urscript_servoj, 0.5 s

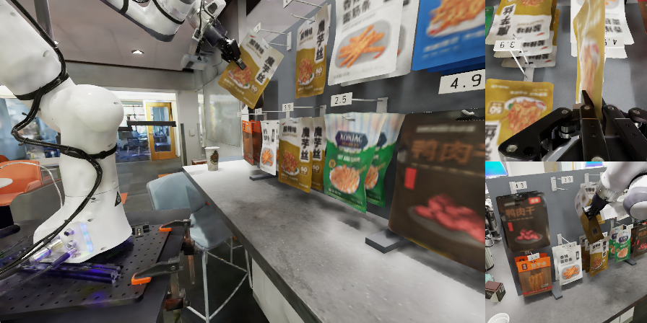R joints 50 -39 -9 -136 -36 133 44, 429 256 505, 68 13 -72, -20 98 -1, 7. Camera 316 -531 291, 13 97 -19, 99 -14 -3
servoj([0.8709, -0.6820, -0.1650, -2.3762, -0.6353, 2.3134, 0.7681])
rq_move(234)

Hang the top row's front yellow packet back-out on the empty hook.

servoj([1.1044, -0.7743, -0.4453, -2.4349, -0.5167, 2.5082, 0.2618])
rq_move(235)
